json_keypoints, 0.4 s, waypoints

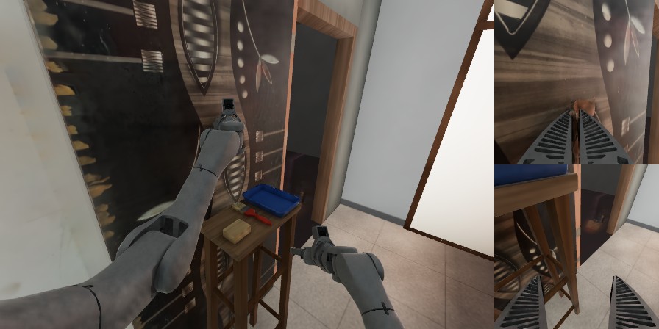R 533 -225 -377, 77 2 -64, 0 -100 -2, 119. L 752 116 131, 99 15 -1, 15 -99 0, 10. Base. Camera -113 24 266, 93 0 -37, 0 -100 0
{"right": {"points": [440.8, -227.4, -300.1, 532.9, -155.9, -375.2, 533.3, -294.9, -378.4]}, "left": {"points": [633.6, 97.8, 133.0, 754.5, 101.6, 131.5, 749.8, 131.1, 131.5]}, "base": [0.0, 0.0, 0.000]}

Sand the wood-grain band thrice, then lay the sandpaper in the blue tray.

{"right": {"points": [440.8, -227.4, -299.8, 532.8, -156.0, -375.1, 533.2, -294.9, -378.2]}, "left": {"points": [620.1, 113.4, 214.8, 740.2, 121.7, 212.9, 737.2, 141.5, 213.0]}, "base": [0.0, 0.3, 0.000]}
